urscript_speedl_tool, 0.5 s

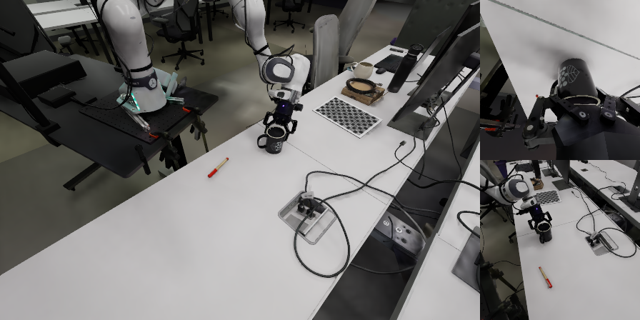R 156 616 706, -27 84 -47, 87 0 -49, 83. Camera 681, 0 73 68, 100 0 0

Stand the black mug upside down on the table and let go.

speedl(in_tool([0.001, 0.000, 0.000, 0.00, 0.00, 0.01]), a=5)
rq_move(128)
